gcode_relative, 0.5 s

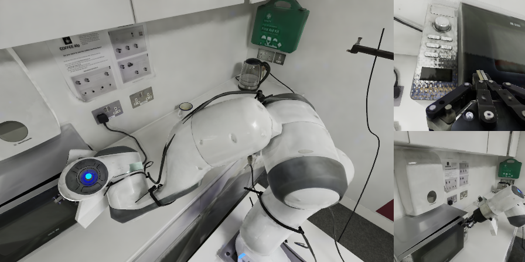R 507 405 228, 68 18 -71, -26 97 1, 0. Camera -16 332 770, 54 -51 -67, -70 -72 -1

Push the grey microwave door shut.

G91 G1 X13.1 Y0.2 Z-0.1
